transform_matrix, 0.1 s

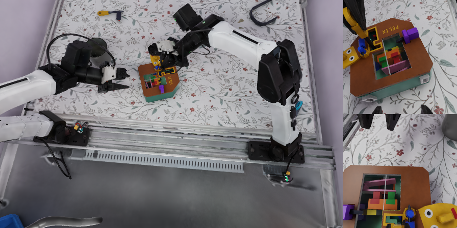R 272 42 116, -24 67 -70, 94 35 1, 11. L 196 168 109, 16 -81 -56, -97 -4 -23, 36. Camera -154 -21 854, 31 2 -95, 8 -100 1
right matrix: -0.246 0.938 -0.244 0.272 0.654 0.346 0.672 0.042 0.715 0.006 -0.699 0.116; gripper: 0.011
left matrix: -0.160 -0.973 0.165 0.196 -0.580 -0.042 -0.814 0.168 0.799 -0.226 -0.557 0.109; gripper: 0.036

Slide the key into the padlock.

right matrix: -0.237 0.942 -0.239 0.273 0.662 0.337 0.670 0.042 0.711 0.001 -0.703 0.112; gripper: 0.000
left matrix: -0.161 -0.973 0.165 0.196 -0.578 -0.042 -0.815 0.168 0.800 -0.227 -0.556 0.109; gripper: 0.037
